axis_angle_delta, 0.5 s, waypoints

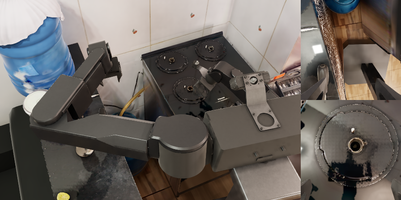R 489 -69 78, 33 28 -90, 65 -76 1, 99. L 445 335 269, 4 -12 -99, 0 -99 12, 60. Camera -345 353 1148, 60 -13 -79, -22 -97 -1

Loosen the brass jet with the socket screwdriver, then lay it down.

right position: 0.1 0.3 0.3; rotation: 0.74 -0.57 -0.37 1.1
left position: -4.8 3.3 -1.3; rotation: 0.85 0.42 -0.31 5.2; gripper: 6.0
